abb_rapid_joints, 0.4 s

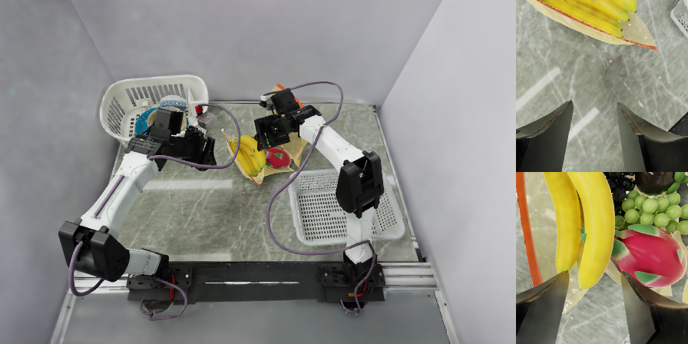R joints 28 117 105 -45 -14 7, 415 -33 160, 36 47 -81, 48 -83 -27, 54. L joints -17 78 74 -46 24 11, 306 148 235, 45 -57 -69, -64 -74 19, 47. Camera -174 12 962, 51 -2 -86, -1 -100 1
T_ROB_R: MoveAbsJ [28.1,117.1,105.3,-44.5,-14.0,7.3], vmax, fine, tool0;
T_ROB_R: g_MoveTo 54.0;
T_ROB_L: MoveAbsJ [-16.5,77.8,74.4,-45.8,24.2,10.6], vmax, fine, tool0;
T_ROB_L: g_MoveTo 47.1;

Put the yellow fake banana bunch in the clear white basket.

T_ROB_R: MoveAbsJ [29.0,123.1,105.9,-39.5,-14.4,6.7], vmax, fine, tool0;
T_ROB_R: g_MoveTo 54.7;
T_ROB_L: g_MoveTo 46.2;
